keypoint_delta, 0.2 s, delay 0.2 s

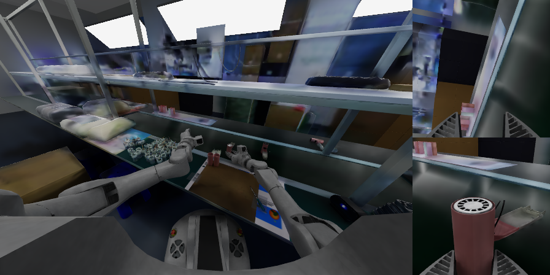R 191 564 748, -30 34 89, 95 0 32, 37. L -116 392 739, -5 18 98, 17 97 -17, 45. Base. Camera 584, 1 50 87, 100 -1 0

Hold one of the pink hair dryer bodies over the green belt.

R500500501535500513464499489 L500500500501504499499495500 B500500500
